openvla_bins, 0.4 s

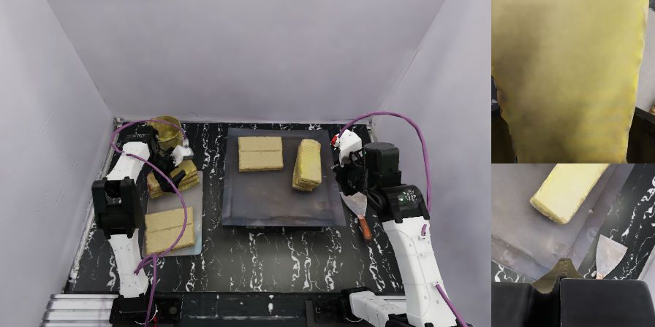R 260 37 791, -25 -26 93, 87 -48 10, 0. L -274 63 1064, 45 40 80, 45 68 -58, 87. Camera 985, 3 -53 -85

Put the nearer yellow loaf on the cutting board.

128 128 128 128 128 128 0 128 127 128 128 128 128 255
